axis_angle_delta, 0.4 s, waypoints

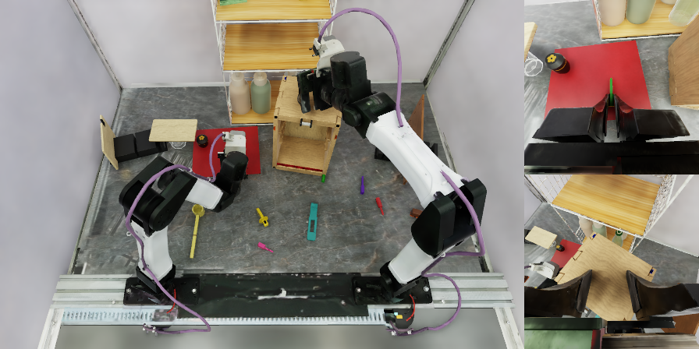R 436 -99 289, 82 36 -45, 40 -92 0, 70. L 397 122 25, 92 0 -40, -2 -100 -5, 10. Camera -189 12 955, 50 2 -87, 0 -100 -3

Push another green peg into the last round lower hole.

right position: -0.3 0.0 -1.2; rotation: -0.33 0.92 0.19 2.6; gripper: 7.0
left position: -3.7 -3.7 1.8; rotation: -0.64 -0.61 -0.47 6.1; gripper: 0.0
